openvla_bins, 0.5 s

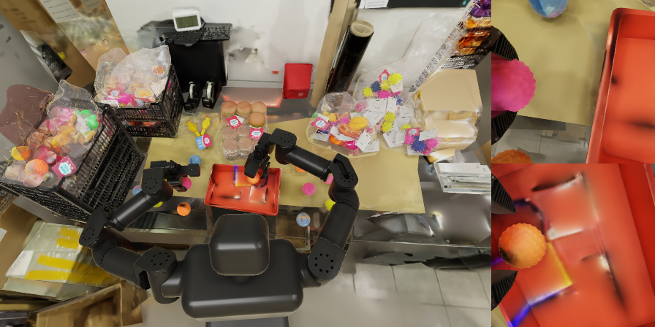R 47 48 1262, -10 55 83, -89 -43 17, 62. L -288 94 1238, 12 34 93, 4 94 -35, 47. Camera 1198, -1 -49 -87

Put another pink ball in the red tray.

172 113 102 130 132 118 222 178 116 101 129 141 150 11
